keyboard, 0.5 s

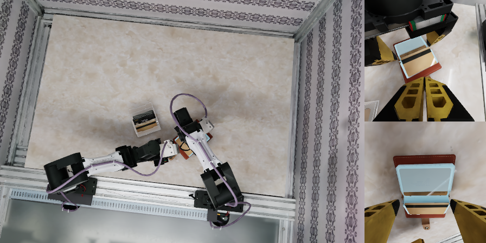R 35 1417 182, 4 100 3, 64 0 -77, 92. L -39 1399 133, 75 64 17, 23 0 -97, 0. Camera 1451, 0 98 18, 100 0 0

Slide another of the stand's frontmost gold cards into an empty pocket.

R> d7 r33 w8
